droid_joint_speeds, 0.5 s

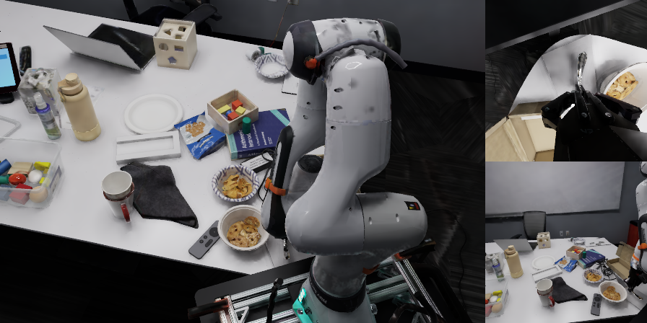R joints -14 36 7 -171 -5 210 12, 255 4 36, 6 8 -100, 30 95 9, 7. Camera -365 333 1159, 62 -20 -76, -29 -96 1

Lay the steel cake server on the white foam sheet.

[0.21, -0.09, -0.12, 0.07, 0.02, -0.36, -0.29, 1.00]
